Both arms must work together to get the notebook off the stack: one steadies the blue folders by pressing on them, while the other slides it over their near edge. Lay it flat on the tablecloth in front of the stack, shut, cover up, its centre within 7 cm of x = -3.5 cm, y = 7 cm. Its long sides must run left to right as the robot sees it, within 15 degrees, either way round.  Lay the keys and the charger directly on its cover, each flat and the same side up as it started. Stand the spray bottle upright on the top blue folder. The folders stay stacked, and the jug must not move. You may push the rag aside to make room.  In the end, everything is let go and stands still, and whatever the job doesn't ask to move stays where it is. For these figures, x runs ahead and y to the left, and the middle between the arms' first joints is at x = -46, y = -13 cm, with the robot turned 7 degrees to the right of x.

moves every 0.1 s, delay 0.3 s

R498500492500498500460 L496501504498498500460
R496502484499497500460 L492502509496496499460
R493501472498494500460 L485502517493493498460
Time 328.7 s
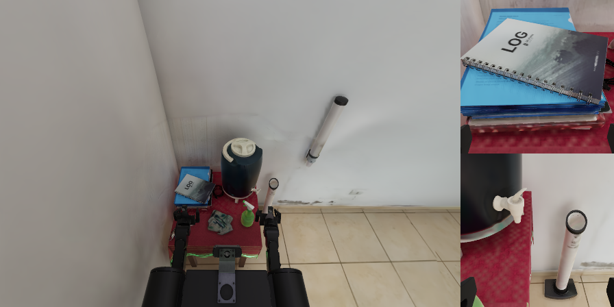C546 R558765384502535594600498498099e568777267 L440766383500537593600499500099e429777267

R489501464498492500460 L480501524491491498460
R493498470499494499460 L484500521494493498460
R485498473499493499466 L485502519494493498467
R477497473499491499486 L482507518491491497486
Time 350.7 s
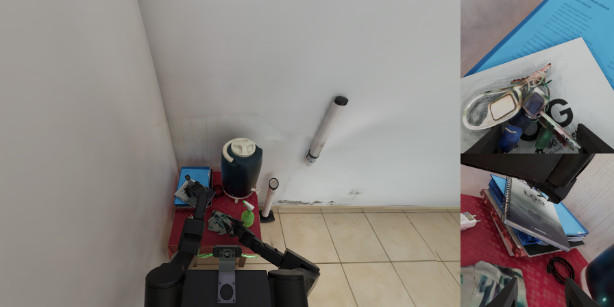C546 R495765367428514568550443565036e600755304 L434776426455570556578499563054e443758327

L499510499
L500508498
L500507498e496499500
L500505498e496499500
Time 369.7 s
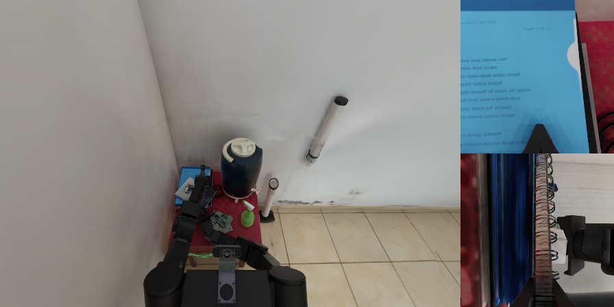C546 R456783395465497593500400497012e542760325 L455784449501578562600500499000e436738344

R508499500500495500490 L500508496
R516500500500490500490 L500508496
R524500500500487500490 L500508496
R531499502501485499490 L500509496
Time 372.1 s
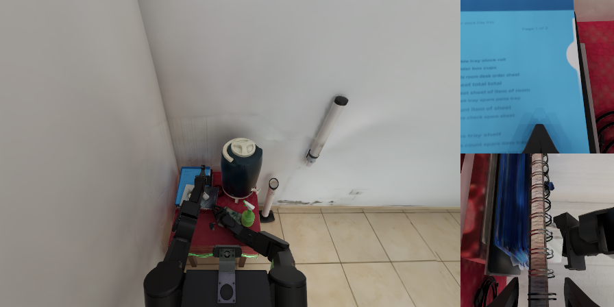C546 R473783397430497571502400498034e569755329 L455784449501578562600500499000e436738344

R494501498500503500500 L499508496
R489500496500505500500 L499508496
R477499492500508501500 L499508496
R469501488499511501500 L499508496
R463502485498511502500 L499508496
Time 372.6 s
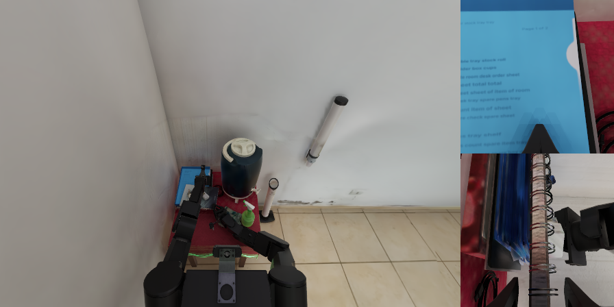C546 R474783398433498574501400498035e568755328 L455784450501578562600500499000e436738344

R466501488499511502500 L499508496
R472501492500510501500 L499508496
R486506496499505500500 L499508496
R490507498499505499500 L499508496
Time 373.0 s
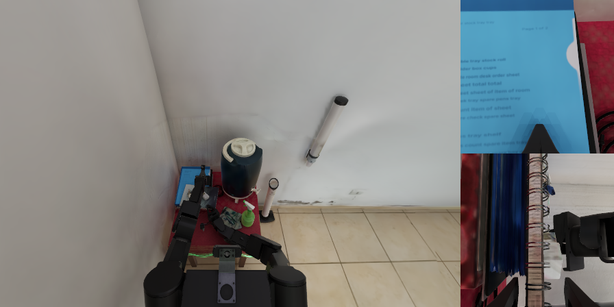C546 R464782395446497584502400497035e558758327 L455784450501578562600500499000e436738344

R493507500499507499500 L499508496
R486505498499506500500 L499508496
R485502496499505501500 L499508496
R491504498499505500500 L499508496
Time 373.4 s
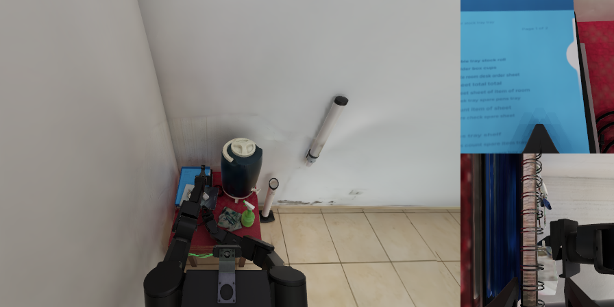C546 R459781394455496589501400496035e550760326 L455784450501578562600500499000e436738344

R497506499499503499500 L500508496
R496506499499503500500 L499508496
R494505499499504500500 L499508496
R490505498498504500500 L499508496
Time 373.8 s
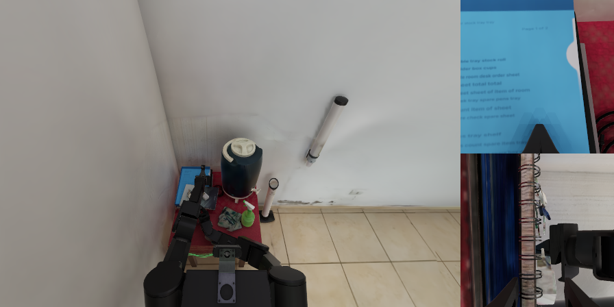C546 R454781393460496592502400496035e543760325 L455784450501578562600500499000e436738344

R492503498 L499508496
R497504499e495498502 L499508496
R501505499e498498502 L499508496
R500505499 L499508496
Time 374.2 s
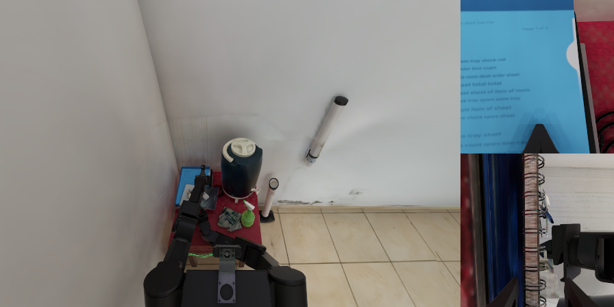C546 R452781393464497593502400497035e540760325 L455784450501578562600500499000e436738344

L499508496
L500508496
L499508496
L499508496
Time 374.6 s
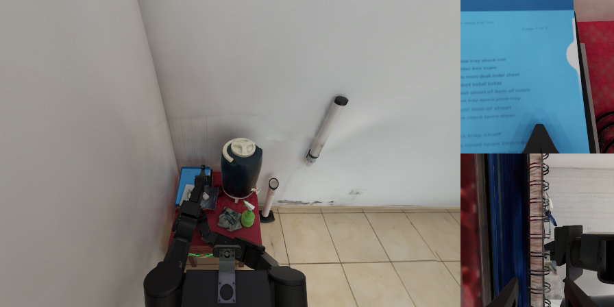C546 R451783393465498594501400498035e539760325 L455784450501578562600500499000e436738344

L499508496
L499508496
L499508496
R501500504 L499508496
R503500508500501500500 L499508496
R505500511 L499508496
R504500511500502500500 L499508496
